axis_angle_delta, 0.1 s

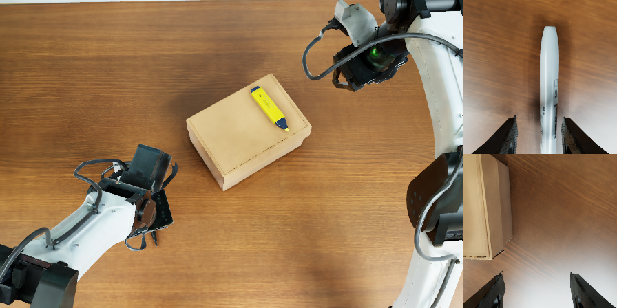R 447 -194 189, 12 23 -96, 47 -87 -15, 46. L 245 180 20, 16 5 -99, 29 -96 -1, 30. Camera 30 33 916, 36 -2 -93, -3 -100 1

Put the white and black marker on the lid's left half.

right position: -0.3 -0.5 1.9; rotation: 0.74 -0.49 0.47 3.2; gripper: 4.9
left position: 0.6 -0.5 -0.5; rotation: -0.13 -0.40 -0.91 0.6; gripper: 3.1
